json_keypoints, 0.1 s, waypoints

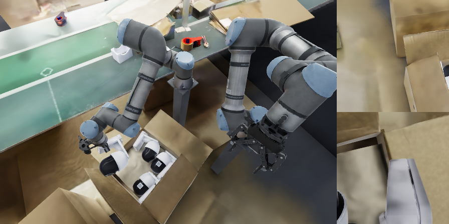R 671 -234 -20, -4 -16 -99, -10 -98 16, 25. L 374 339 438, 51 3 -86, 1 -100 -3, 88. Camera 656 313 995, -35 -40 -85, -75 66 0
{"right": {"points": [675.9, -215.3, 97.9, 673.4, -211.8, -24.1, 668.8, -256.2, -16.9]}, "left": {"points": [312.8, 335.4, 540.9, 374.7, 285.4, 436.2, 373.7, 393.0, 439.5]}}

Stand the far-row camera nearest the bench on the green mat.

{"right": {"points": [669.3, -212.6, 207.3, 687.9, -239.4, 91.3, 682.4, -258.0, 96.5]}}
